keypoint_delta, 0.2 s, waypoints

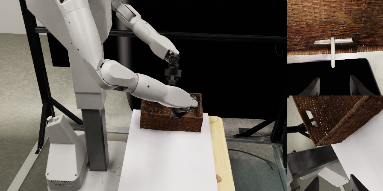R 149 1026 1361, -35 67 65, 49 73 -48, 34. L 186 1075 1713, 1 98 18, -99 -2 14, 34. Base. Camera 1277, 0 56 83, 100 0 0

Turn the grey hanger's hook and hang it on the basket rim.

R500500500498497502502504497 L502481498497500500506499498 B500500500
